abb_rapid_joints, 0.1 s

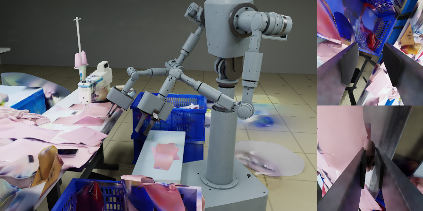R joints 127 -86 -104 -64 -4 62 117, 634 -294 369, 55 -12 -83, -81 18 -56, 13. L joints -104 -83 130 -111 12 90 -135, 551 297 505, 53 5 -85, 84 9 53, 39. Base. Head -30 52. Camera 822 1526 1088, -26 -90 -34, -96 28 0
T_ROB_R: MoveAbsJ [127.0,-85.8,-104.2,-63.6,-3.9,62.0,116.9], vmax, fine, tool0;
T_ROB_R: g_MoveTo 12.9;
T_ROB_L: MoveAbsJ [-103.6,-82.7,129.8,-111.0,12.4,89.8,-135.1], vmax, fine, tool0;
T_ROB_L: g_MoveTo 39.5;
Set_base [0.0,0.0,0.0];
Set_head [-29.9,52.0];

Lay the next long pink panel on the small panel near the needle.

T_ROB_R: MoveAbsJ [129.3,-86.3,-103.2,-60.8,-1.7,65.8,114.7], vmax, fine, tool0;
T_ROB_R: g_MoveTo 0.0;
T_ROB_L: g_MoveTo 39.9;
Set_base [0.1,-0.1,0.0];
Set_head [-29.9,51.9];
